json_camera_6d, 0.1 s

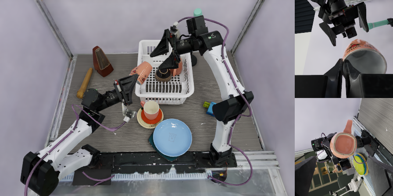R 41 -158 748, -92 15 36, 39 39 83, 87. L -46 -82 724, 91 -41 0, 9 20 97, 5. Camera 958, -2 -50 -87
{"right": {"position": [0.041, -0.158, 0.748], "rotation": [0.015, -0.907, 0.421, 0.393, 0.393, 0.831], "gripper": 0.087}, "left": {"position": [-0.046, -0.082, 0.724], "rotation": [0.403, 0.888, -0.223, 0.088, 0.204, 0.975], "gripper": 0.005}}

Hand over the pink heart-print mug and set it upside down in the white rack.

{"right": {"position": [0.041, -0.158, 0.752], "rotation": [0.019, -0.904, 0.427, 0.401, 0.398, 0.825], "gripper": 0.088}, "left": {"position": [-0.045, -0.084, 0.723], "rotation": [0.406, 0.886, -0.222, 0.091, 0.203, 0.975], "gripper": 0.000}}
